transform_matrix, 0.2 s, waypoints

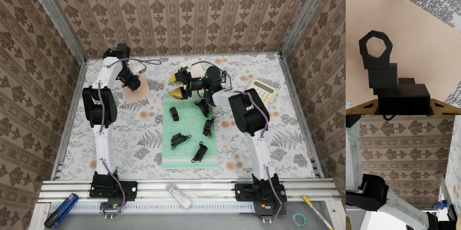R 405 61 179, -18 98 6, -5 5 -100, 77. L 501 266 69, 16 -11 -98, -66 -75 -2, 30. Camera -146 -2 943, 47 6 -88, 3 -100 -5
right matrix: 0.982 -0.045 -0.183 0.405 0.185 0.051 0.981 0.061 -0.035 -0.998 0.059 0.179; gripper: 0.077
left matrix: 0.737 -0.656 0.161 0.501 -0.647 -0.754 -0.109 0.266 0.193 -0.024 -0.981 0.069; gripper: 0.030

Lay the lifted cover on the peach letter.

right matrix: 0.982 -0.047 -0.183 0.405 0.185 0.050 0.981 0.062 -0.037 -0.998 0.058 0.179; gripper: 0.078
left matrix: 0.761 -0.638 0.120 0.496 -0.629 -0.770 -0.108 0.266 0.161 0.007 -0.987 0.052; gripper: 0.000
